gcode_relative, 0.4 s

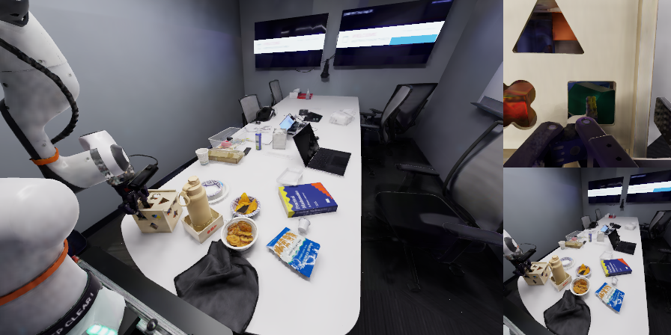R 307 241 129, 5 -9 -99, -92 -38 -1, 49. Camera 32 -413 641, 76 38 -52, 42 -91 -5

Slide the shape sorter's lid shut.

G91 G1 X-2.5 Y6.0 Z-0.2 A0.0 B0.0 C0.0 S49.0
